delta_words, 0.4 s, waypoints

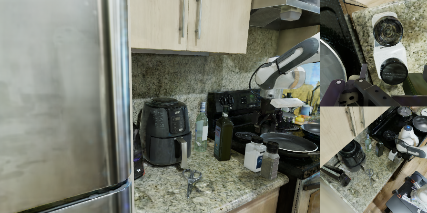R 508 310 875, 0 100 3, -97 1 -23, 83. Camera 522, 0 21 98, 100 -1 0

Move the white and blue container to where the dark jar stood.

R left 16 down 15 away 25 tipnear 2 open 1
